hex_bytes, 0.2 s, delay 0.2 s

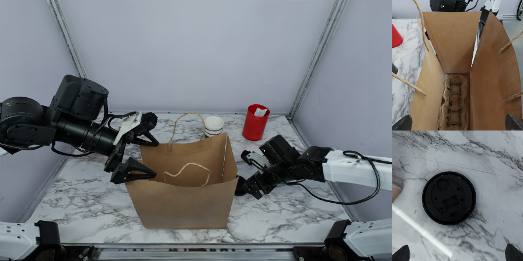R 220 566 396, -29 88 38, 77 -3 64, 93. L -97 333 297, 82 57 9, 10 2 -100, 93. Camera 647, 1 64 77, 100 -2 0

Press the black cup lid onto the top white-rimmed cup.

7EC8018248087FE8070027FB7FF7FA80080A7FF001
